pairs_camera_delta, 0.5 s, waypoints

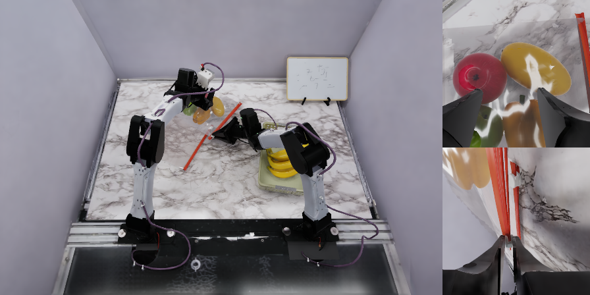R -21 -59 1070, -75 -15 64, 39 68 62, 11. L -73 -221 1104, 52 -27 81, 77 56 -31, 67. Camera 951, 1 -49 -87

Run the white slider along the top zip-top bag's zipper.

R: position x=+10 y=-11 z=+7 rotation rx=+1.2 ry=+2.1 rz=+1.2 grip=-5 | L: position x=-2 y=+8 z=+10 rotation rx=-1.3 ry=-0.7 rz=+0.2 grip=-1
